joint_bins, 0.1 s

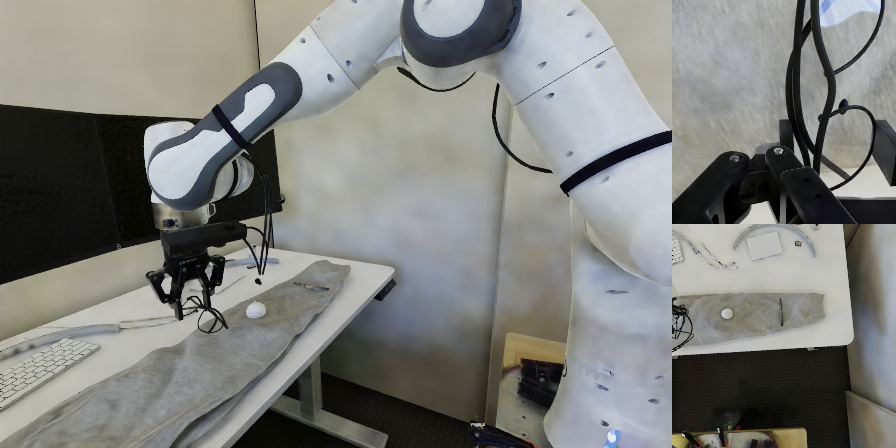R joints 7 30 7 -96 -6 128 32, 666 145 150, 2 -1 -100, 27 96 0, 50. Camera 132 516 447, 48 -85 -23, -87 -48 -3

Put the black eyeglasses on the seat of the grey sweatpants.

134 138 130 143 125 123 126 28
